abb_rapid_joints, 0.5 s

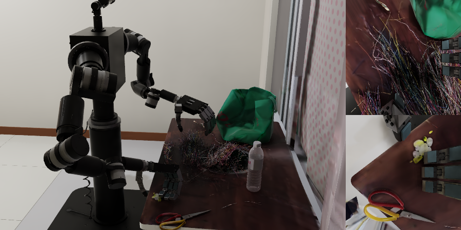R joints 71 -26 -118 -103 88 -7 -64, 235 -343 20, -11 -42 -90, -97 -15 19, 55, tips -111 -59 135, -115 -119 127, -93 -142 135, -69 -160 128. L joints -64 -55 -67 123 -128 33 -57, 357 215 106, -13 15 -98, 97 22 -9, 114, tips -110 42 144, -160 174 128, -136 196 128, -107 213 121. Camera 463 -1776 913, -9 93 -34, 99 10 0
T_ROB_R: MoveAbsJ [70.6,-25.9,-118.2,-102.9,88.3,-6.8,-63.9], vmax, fine, tool0;
T_ROB_R: g_MoveTo 54.9;
T_ROB_R: Set_thumb [-110.9,-59.3,134.9];
T_ROB_R: Set_index [-115.4,-118.8,127.4];
T_ROB_R: Set_middle [-93.2,-142.0,134.7];
T_ROB_R: Set_ring [-68.8,-159.8,127.6];
T_ROB_L: MoveAbsJ [-64.5,-55.1,-67.0,123.2,-127.8,32.7,-57.4], vmax, fine, tool0;
T_ROB_L: g_MoveTo 114.0;
T_ROB_L: Set_thumb [-109.7,42.3,143.9];
T_ROB_L: Set_index [-160.4,173.5,128.1];
T_ROB_L: Set_middle [-135.6,196.0,127.6];
T_ROB_L: Set_ring [-107.4,212.8,121.0];

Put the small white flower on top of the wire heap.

T_ROB_R: MoveAbsJ [74.5,-25.3,-139.0,-96.1,66.1,-37.0,-50.7], vmax, fine, tool0;
T_ROB_R: g_MoveTo 54.2;
T_ROB_R: Set_thumb [-110.7,-59.2,135.0];
T_ROB_R: Set_index [-115.4,-118.7,127.2];
T_ROB_R: Set_middle [-93.6,-142.4,134.7];
T_ROB_R: Set_ring [-69.1,-160.2,127.6];
T_ROB_L: g_MoveTo 113.8;
T_ROB_L: Set_thumb [-109.6,42.6,143.8];
T_ROB_L: Set_index [-160.2,173.3,128.2];
T_ROB_L: Set_middle [-135.4,195.7,127.8];
T_ROB_L: Set_ring [-107.1,212.5,121.1];
